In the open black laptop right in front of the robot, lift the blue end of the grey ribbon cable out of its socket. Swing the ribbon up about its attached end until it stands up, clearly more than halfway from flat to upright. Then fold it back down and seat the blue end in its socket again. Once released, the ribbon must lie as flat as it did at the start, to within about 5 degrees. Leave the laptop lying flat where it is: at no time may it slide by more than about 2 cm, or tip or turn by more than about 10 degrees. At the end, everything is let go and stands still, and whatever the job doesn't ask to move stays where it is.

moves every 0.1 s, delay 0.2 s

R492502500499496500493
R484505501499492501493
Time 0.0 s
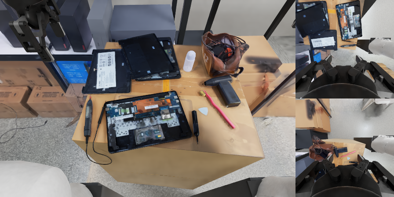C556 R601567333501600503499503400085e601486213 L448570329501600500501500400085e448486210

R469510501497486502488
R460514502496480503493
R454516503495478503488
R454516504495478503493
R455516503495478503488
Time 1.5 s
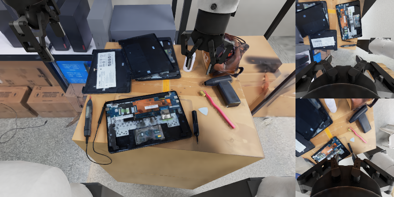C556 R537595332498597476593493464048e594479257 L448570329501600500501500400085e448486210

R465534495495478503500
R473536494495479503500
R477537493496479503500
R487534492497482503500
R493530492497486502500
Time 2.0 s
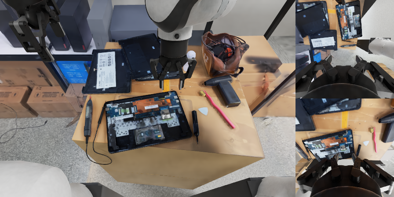C556 R522612329504595469600496502048e582483272 L448570329501600500501500400085e448486210

R499519496498490501500
R499513498499494501500
R499504499
hold
hold
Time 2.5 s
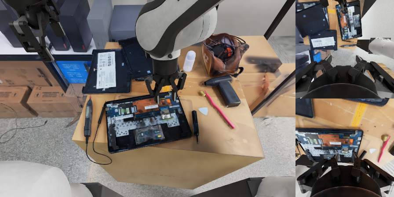C556 R519624326508594467597500523048e577487280 L448570329501600500501500400085e448486210

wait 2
R499505499
R499510497
R500517495
R500520494
R500519494
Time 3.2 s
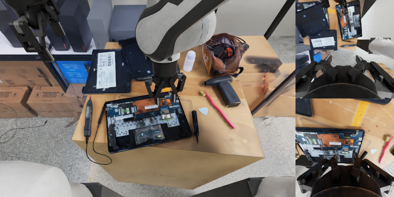C556 R519627325508594467597500523048e576488281 L448570329501600500501500400085e448486210

R500518494
R500515495
R500513496
R500508498
R500505498
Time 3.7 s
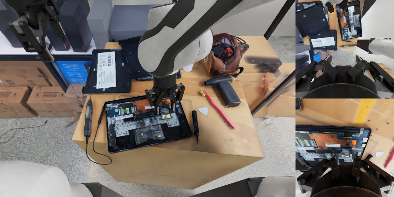C556 R520635322508594467597500523048e573490284 L448570329501600500501500400085e448486210

R500502499
hold
hold
hold
R499501500500501500460
R499501500500501500460
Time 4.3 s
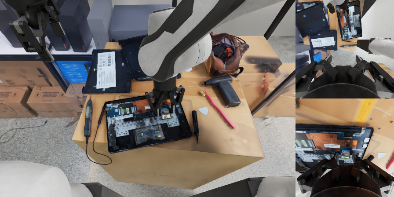C556 R520637321508594467597500523048e573491285 L448570329501600500501500400085e448486210

R500500501500500500460
R500501500500500500465
R500500500503500501467
R500499500505499501467
R501497499512499502467
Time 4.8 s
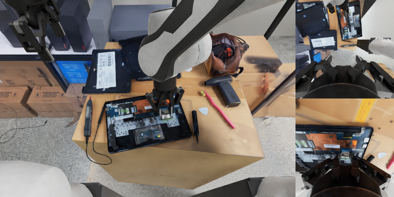C556 R520637321507594467598500522032e573491284 L448570329501600500501500400085e448486210

R501497498516500503490
R502496497520500504490
R502496497520500504490
R502497496520500504490
R502497496519500504490
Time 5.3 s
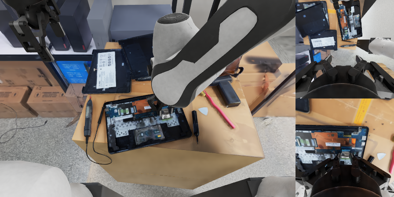C556 R520636321503600491597499523032e575486276 L448570329501600500501500400085e448486210

R502498497515500503490
R502498497513501502490
R502499497511501502490
R502499498511500502490
R502499498510500502490
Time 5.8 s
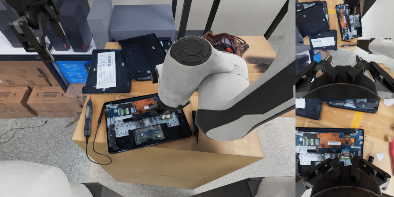C556 R520634319497597522597498522032e576484270 L448570329501600500501500400085e448486210

R501499498511500502490
R501499498512500503490
R501499497513500503490
R502499497516500503490
R502499496519501504490
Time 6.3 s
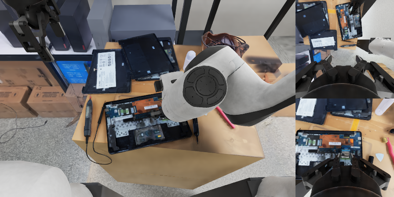C556 R520634318492591541597498522032e574484268 L448570329501600500501500400085e448486210

R502499496521501504490
R502500496521500505490
R502500496519500504490
R501501497517500504490
R501501498512500503490
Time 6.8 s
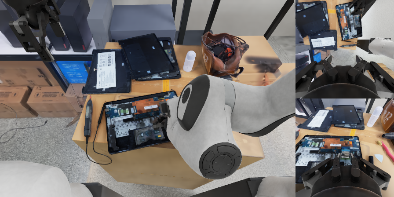C556 R521633316486570570598498521032e571484262 L448570329501600500501500400085e448486210

R501501499508500502490
hold
hold
hold
hold
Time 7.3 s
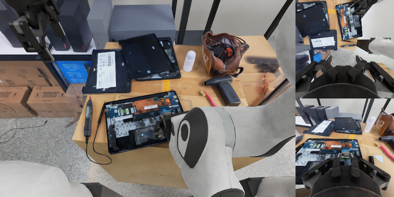C556 R521633315485560579598498521032e567485260 L448570329501600500501500400085e448486210

R500500501497500499490
R500500501495500499490
R500500503489500498490
R500500503485500497490
R500501504481500496490
R500501504480500496490
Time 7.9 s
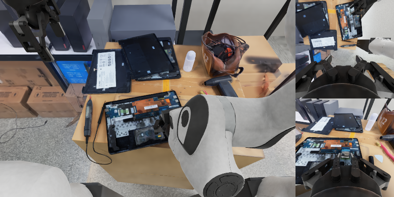C556 R521633316486571569598498522032e570484263 L448570329501600500501500400085e448486210

R500501504481500495490
R500501503481500495490
R500501503484501496490
R500501502486501497490
R500501502488501497490
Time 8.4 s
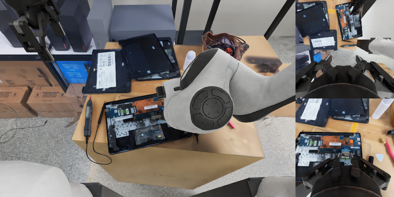C556 R520634318492590543597498522032e575484268 L448570329501600500501500400085e448486210

R500501501489500497490
R500501501490500497490
R500501501491500498490
R500501501490500498490
R500501501489500497490
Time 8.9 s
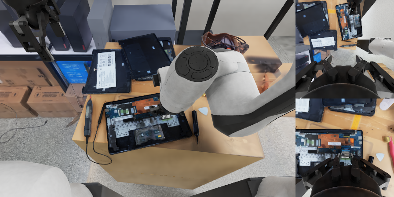C556 R520634319496597523597499522032e576484270 L448570329501600500501500400085e448486210

R500501501486500496490
R500501501484500496490
R500502501482500496490
R500502501481500496490
R500502501482500496490
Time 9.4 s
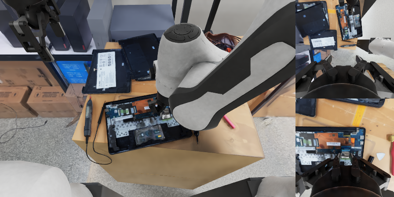C556 R520635320502600498597499522032e575486274 L448570329501600500501500400085e448486210

R500502501483500497490
R500502500486500497490
R500502500488500498490
R500501500493500499490
R500500499495500499490
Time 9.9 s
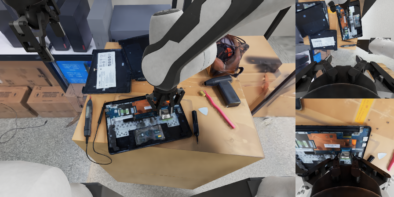C556 R519637321507595471598500522032e573490283 L448570329501600500501500400085e448486210

hold
hold
hold
hold
hold
